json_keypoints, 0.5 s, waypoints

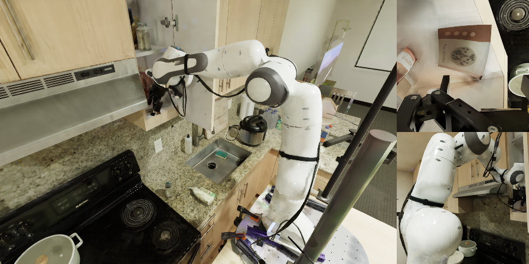R 728 77 691, 39 29 -88, -86 45 -23, 87. Camera -44 597 1150, 54 -63 -56, -76 -65 0
{"arm": {"points": [681.0, 42.9, 796.4, 773.7, 52.9, 703.8, 681.6, 101.5, 678.8]}}

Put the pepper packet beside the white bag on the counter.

{"arm": {"points": [708.2, 26.6, 782.8, 792.6, 20.3, 682.2, 698.1, 65.0, 657.5]}}
